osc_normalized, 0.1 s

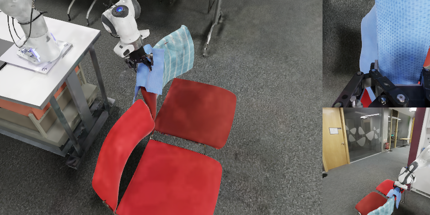R 543 46 789, 21 10 -97, 93 28 23, 60. Camera 938 -782 1705, -21 56 -80, 94 35 0

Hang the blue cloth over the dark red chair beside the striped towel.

[0.004, -0.014, -0.005, -0.005, -0.001, 0.011, 0.46]
